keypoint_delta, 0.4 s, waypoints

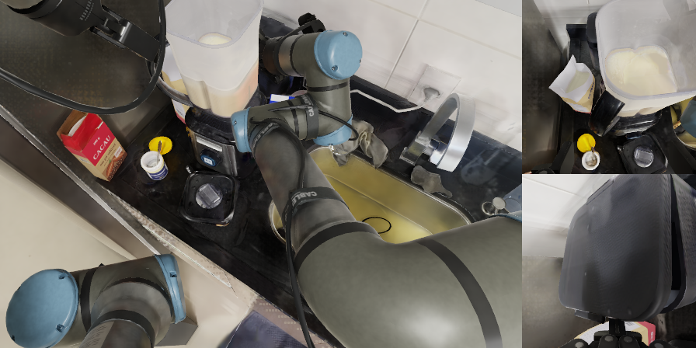R -19 588 605, -47 63 62, 49 77 -41, 0. L -183 358 393, 27 88 40, 83 0 -55, 88. Camera 939, 0 89 45, 100 0 0

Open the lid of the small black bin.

R525468499517477528518478533
